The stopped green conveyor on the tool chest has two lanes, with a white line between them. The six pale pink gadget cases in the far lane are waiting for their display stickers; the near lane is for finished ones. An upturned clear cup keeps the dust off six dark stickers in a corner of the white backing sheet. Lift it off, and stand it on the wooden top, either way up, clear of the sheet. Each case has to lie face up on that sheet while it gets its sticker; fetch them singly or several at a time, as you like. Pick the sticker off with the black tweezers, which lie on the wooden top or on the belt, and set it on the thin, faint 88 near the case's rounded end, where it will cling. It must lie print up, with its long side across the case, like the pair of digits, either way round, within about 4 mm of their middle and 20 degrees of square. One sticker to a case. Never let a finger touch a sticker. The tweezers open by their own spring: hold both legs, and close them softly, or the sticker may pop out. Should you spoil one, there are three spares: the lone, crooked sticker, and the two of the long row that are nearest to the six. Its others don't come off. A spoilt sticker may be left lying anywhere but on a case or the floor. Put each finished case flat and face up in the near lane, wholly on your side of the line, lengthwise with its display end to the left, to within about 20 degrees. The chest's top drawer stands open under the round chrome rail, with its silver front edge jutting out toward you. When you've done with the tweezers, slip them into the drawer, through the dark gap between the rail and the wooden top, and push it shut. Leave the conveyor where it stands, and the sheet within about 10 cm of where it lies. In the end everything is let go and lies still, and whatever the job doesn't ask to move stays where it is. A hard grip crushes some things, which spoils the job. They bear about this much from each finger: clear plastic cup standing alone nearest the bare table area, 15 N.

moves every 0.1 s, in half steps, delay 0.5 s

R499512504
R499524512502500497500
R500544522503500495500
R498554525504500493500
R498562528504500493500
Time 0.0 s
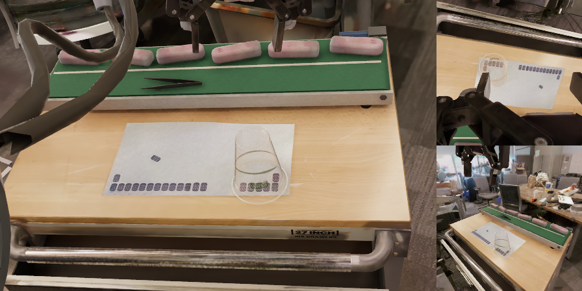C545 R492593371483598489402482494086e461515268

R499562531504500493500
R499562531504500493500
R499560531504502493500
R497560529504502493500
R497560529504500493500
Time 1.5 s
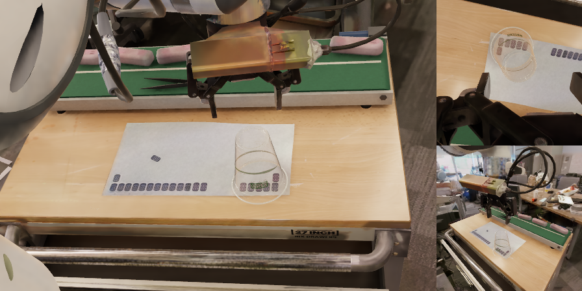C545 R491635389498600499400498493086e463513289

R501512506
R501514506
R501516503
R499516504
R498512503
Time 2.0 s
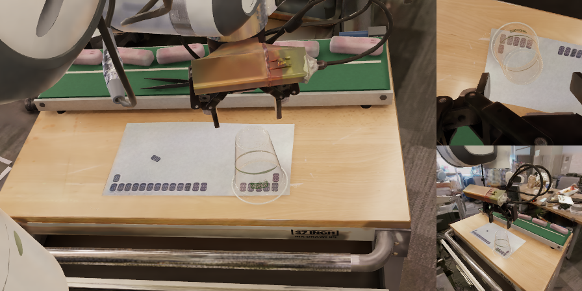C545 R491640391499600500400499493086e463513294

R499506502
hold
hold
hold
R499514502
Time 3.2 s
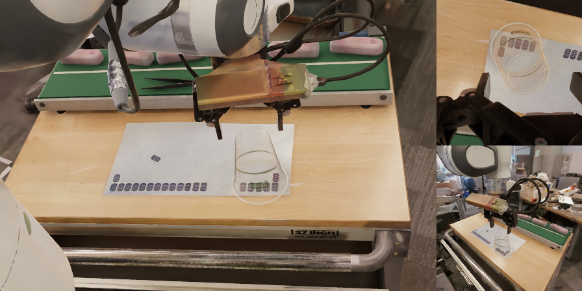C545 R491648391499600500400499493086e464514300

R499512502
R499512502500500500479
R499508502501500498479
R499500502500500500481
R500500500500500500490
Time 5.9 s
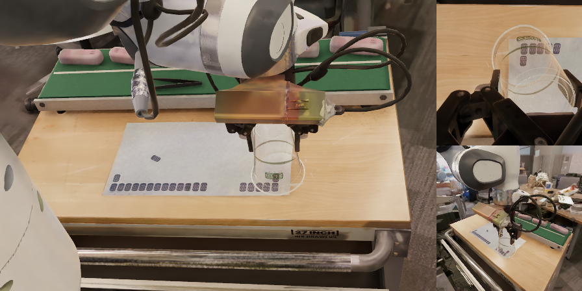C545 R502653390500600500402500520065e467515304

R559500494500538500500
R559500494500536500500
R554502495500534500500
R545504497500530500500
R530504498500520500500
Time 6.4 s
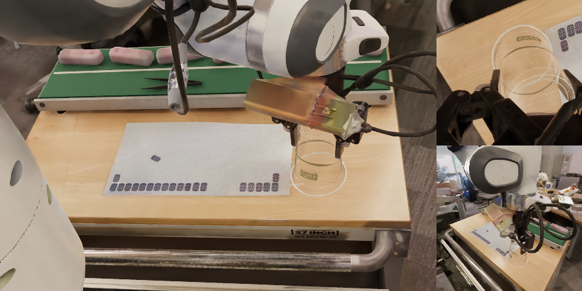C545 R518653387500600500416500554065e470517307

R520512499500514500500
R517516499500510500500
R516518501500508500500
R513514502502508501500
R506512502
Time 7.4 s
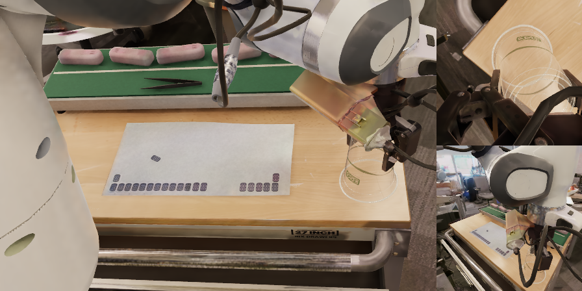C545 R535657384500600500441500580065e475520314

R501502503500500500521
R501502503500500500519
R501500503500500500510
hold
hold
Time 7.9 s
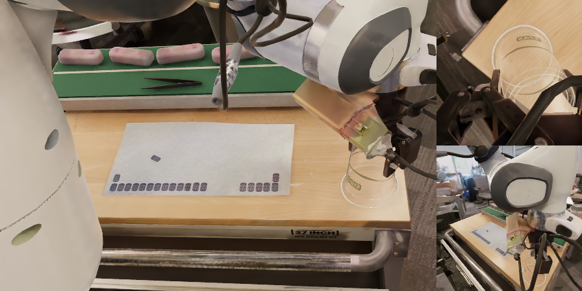C545 R535660384500600500440500580067e475520316

hold
hold
hold
R498486499
R498470499
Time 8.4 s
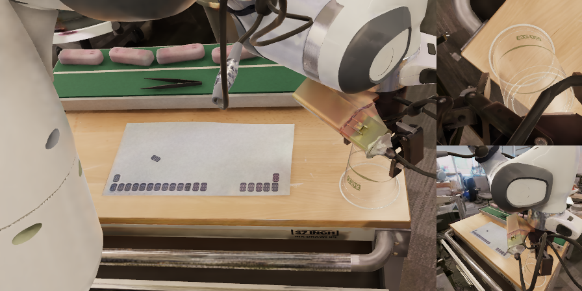C545 R535660385500600500440500580086e475520315

R499446502
R500434500500502500500
R501440513500508500500
R499448523500512500500
R503468543498518499495
R505480554497522501495
R507496565497522501493
R507502569500522500500
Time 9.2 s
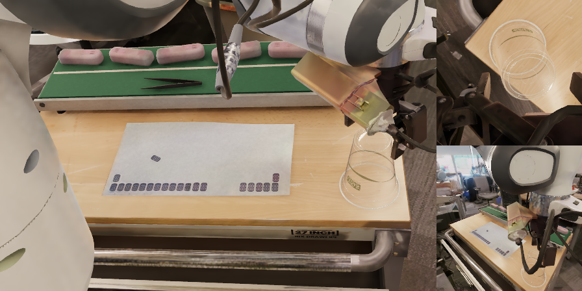C545 R535648386500600501443499582086e474518311

R505500568500522500494
R504498565500522500500
R508498568500522500494
R508500568500522500500
R506500567499522502493
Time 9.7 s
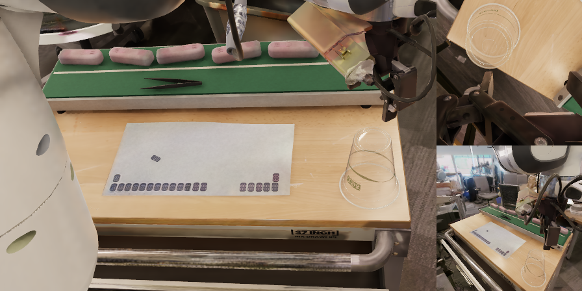C545 R536643401500600500460500592078e474521317

R505498568499522502500
R507498569500522500493
R507498569500522500500
R506498567500522500493
R508498568500522500500
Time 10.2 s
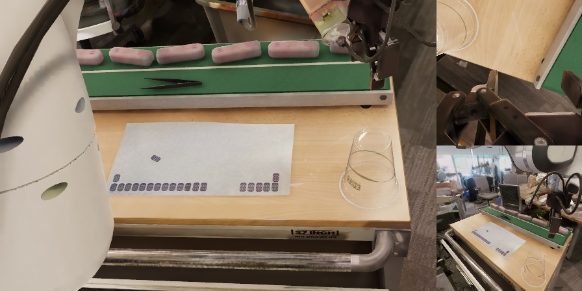C545 R538643418500600500481500598071e476528329

R508498568500522500494
R507498569498522499500
R507502565498522499494
R507508558500520500500
R506508535500512500500
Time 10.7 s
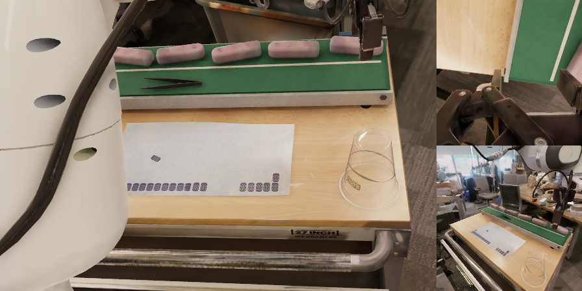C545 R539643436500600500502500600060e478538341

R505510525500510500500
R503510521500512500500
R503514524500510500500
R504514519500508500500
R504506512
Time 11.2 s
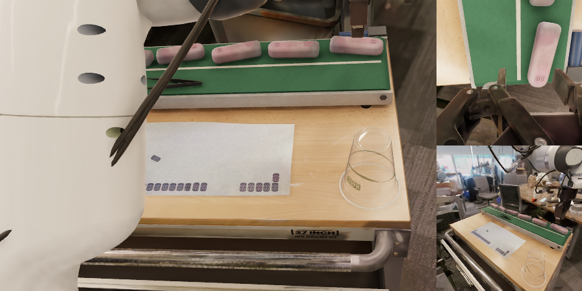C545 R541646451500600500520500598054e480550351

R502504508500504500500
R501506510
R501508510499504497500
R502508511501506498500
R502506508
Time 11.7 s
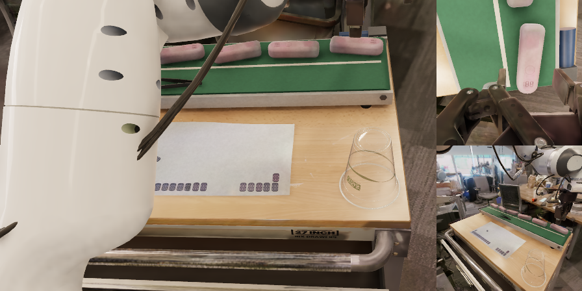C545 R541649455500600500528500596054e482556354

R501502506
hold
R501496503
R502496501
hold
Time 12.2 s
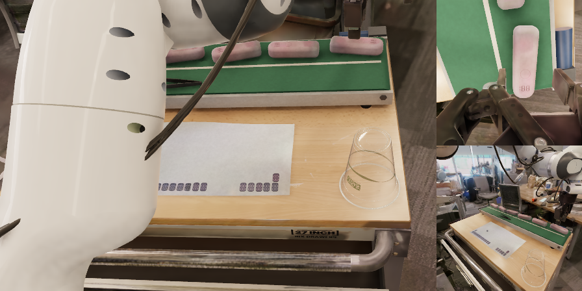C545 R541652457500600500532500595054e482559355

hold
hold
hold
hold
hold
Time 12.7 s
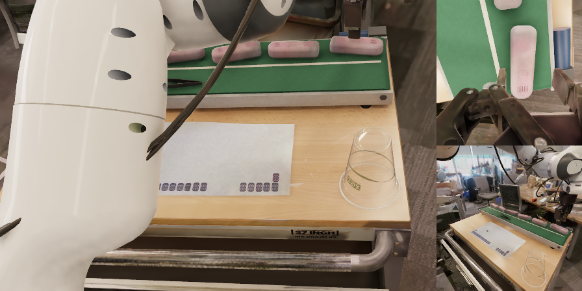C545 R542652458500600500532500595054e482559356

R500508500
R501516498
R502530497498502499491
R503538499498502499491
R502536501500500500489
R502528504
R502518501
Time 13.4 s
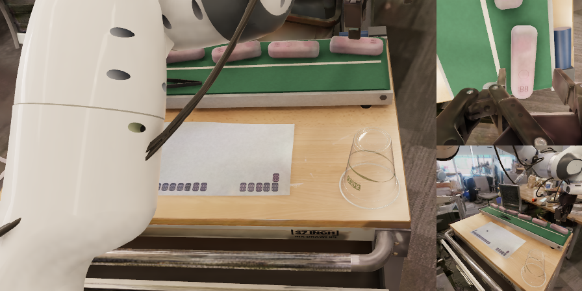C545 R542653457500600500532500595054e482560356

R501512503
R501506503500500500460
R501502503500500500460
R501502503500500500461
R502502501500500500470
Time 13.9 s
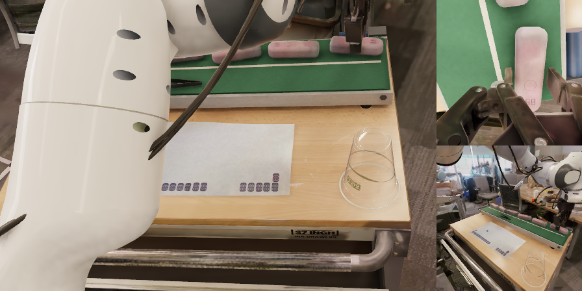C545 R542661457500600499532500595041e483562357

R502502501500500500470
R502502501500500500470
hold
hold
hold
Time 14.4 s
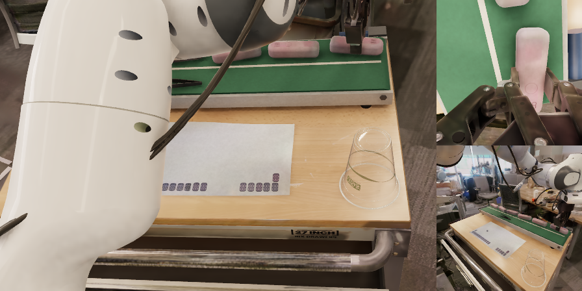C545 R542661457500600499532500595030e483563357

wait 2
R500502500
R500486500
R500470500
R498456499
R496452495
R496472495
R496492495
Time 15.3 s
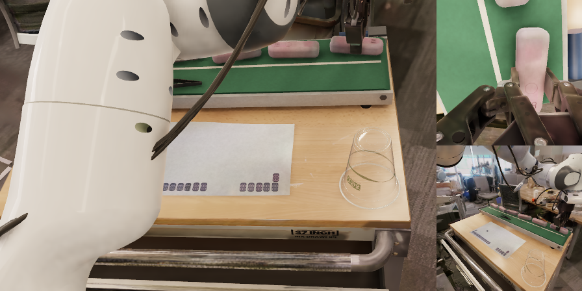C545 R542661457500600500532500595030e483563357

R496500495
R497496498
R497496498
R498496496
hold
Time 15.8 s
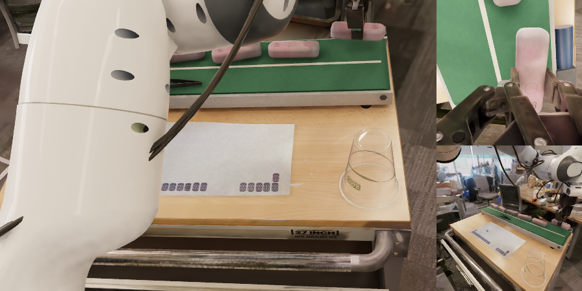C545 R542654457500600500532500595030e483560356

hold
hold
hold
hold
R497500498500492500490
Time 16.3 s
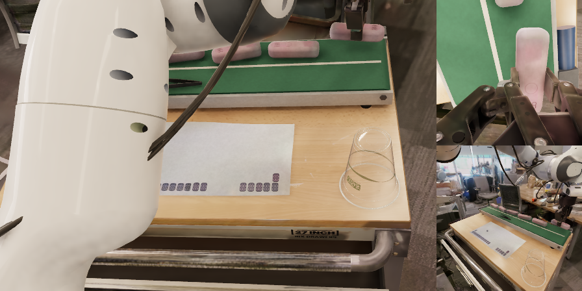C545 R542654457500600499532500595030e482560356

R492500494500484500490
R488500489500474500490
R484502487502468501490
R481502485502464501490
R481502485500462500490
R480502487500464500490
R482502488502464501490
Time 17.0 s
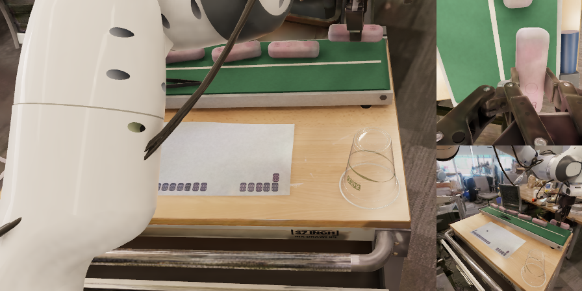C545 R540654456500600499521501598030e482558355

R483502486502462501490
R484502484500462500490
R481502485500462500490
R480502487503462499490
R483500486503462499490
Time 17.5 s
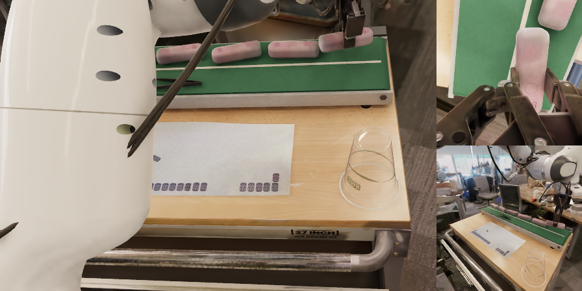C545 R535654452500600499482501598030e480552352

R484500484502462501490
R483502486500462500490
R482502488500464500490
R480502487500464500490
R481500485502462501490
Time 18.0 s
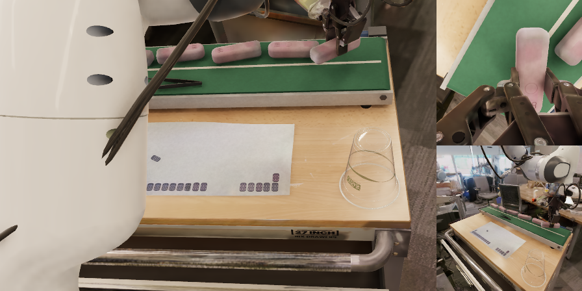C545 R530654448500600500448500585030e479546349

R484502484502462501490
R483502486502462501490
R482502488500462500490
R482500488500464500490
R483500486502462501490
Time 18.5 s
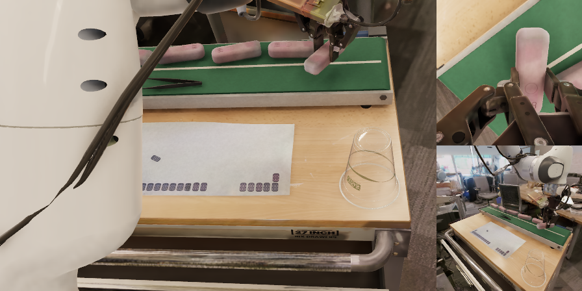C545 R525655444500600499423501564030e478543346

R483500486502462501490
R483502486502464501490
R482500488501462498490
R482500488501462498490
R481500485502462501490
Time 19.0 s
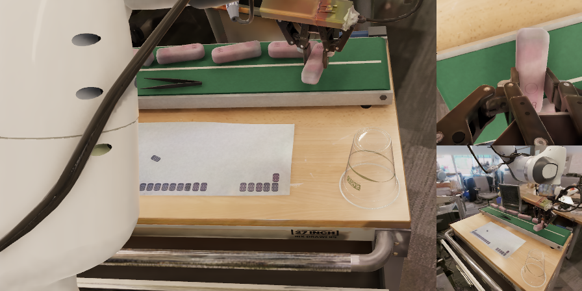C545 R520655440500600499405500532030e477539342

R483500486502462501490
R483502486502464501490
R480502487500464500490
R482500488500462500490
R484498487503462499490
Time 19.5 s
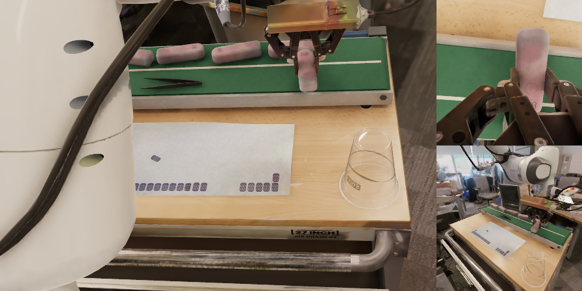C545 R515656436500600499400500493030e477535339

R483500486502462501490
R481502485500462500490
R483500489500462500490
R483500489502462501490
R483500486502464501490
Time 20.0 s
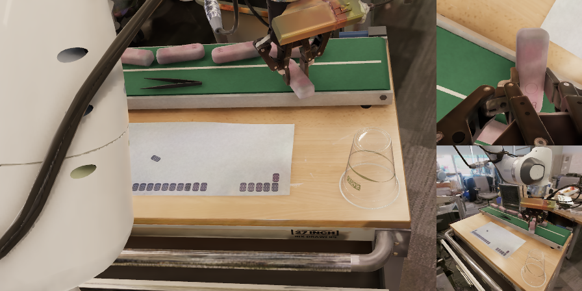C545 R510656433500600499408500461030e476532336

R483500486503464499490
R480500487503462499490
R480500487500462500490
R483500489500462500490
R483500489500462500490
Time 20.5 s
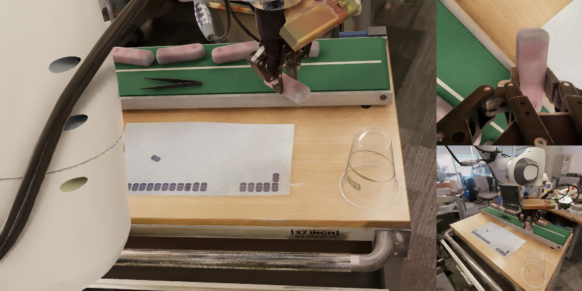C545 R505656429500600499428499431030e475530333

R483500486502464501490
R483502486502464501490
R483504489502464501490
R488518492500474500490
R492532494501482498490
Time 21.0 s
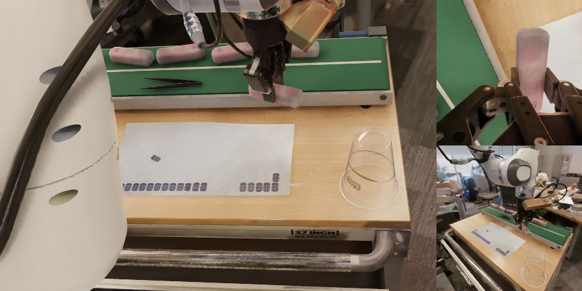C545 R499657424500600499461499408030e474527329

R497540501503490499490
R499538504
R501528506
R501522506
R501516506
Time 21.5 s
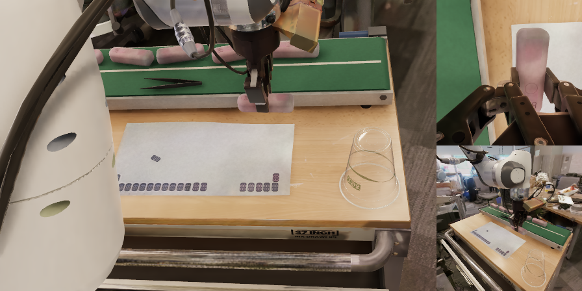C545 R496660421500600499484499401030e474527328

R501514506
R501512506
R501514506
R501516506
R503514507
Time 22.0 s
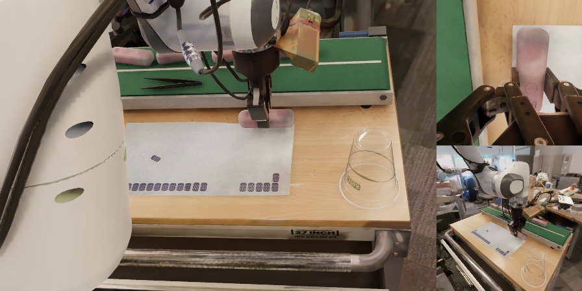C545 R496668421500600500485499401030e476529332

R503508507500500500514
R503502507500500500511
R501500506500498500511
R499500504500498500506
hold
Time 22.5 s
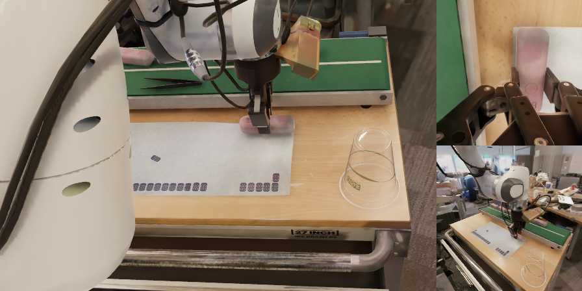C545 R496671421500600500485499401030e476530333

hold
hold
hold
hold
R500486500
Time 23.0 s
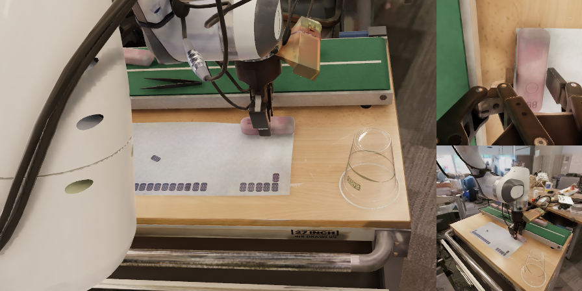C545 R496671422500600499486499401041e477531334

R502472501
R504450505
R505442511
R508444524500502500500
R512448532
R516460542
R518468545499502502500
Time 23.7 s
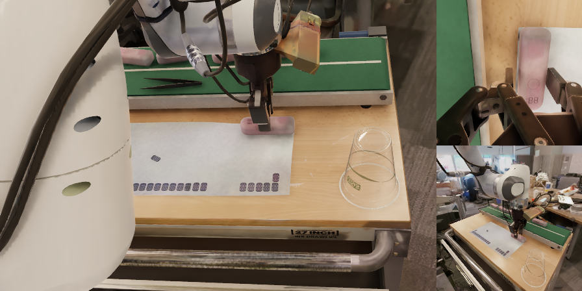C545 R496666423500600500486500401041e476530332

R519486554499502502505
R523492559499502502505
R524496562500502500506
R525496563
R525496560
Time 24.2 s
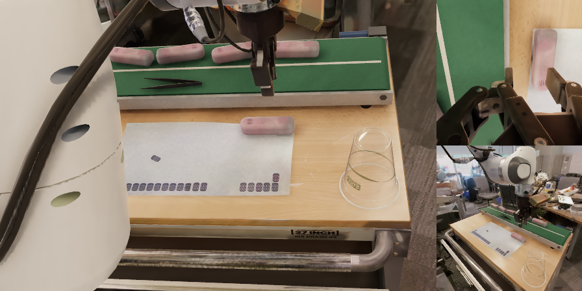C545 R500654432501600500484500401041e476530332

R522496553
R516496537
R512498529500502500500
R511498527
R511498527
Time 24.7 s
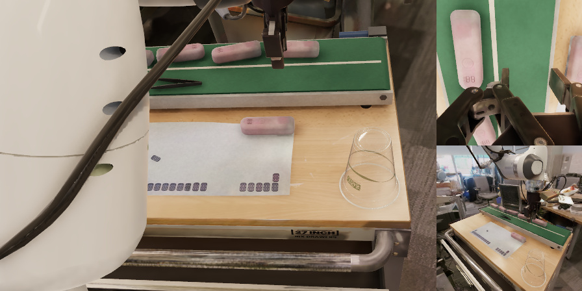C545 R506652447500600500482500402048e479538341

R507498522
R505498518
R504498515
R506498513
R506498513
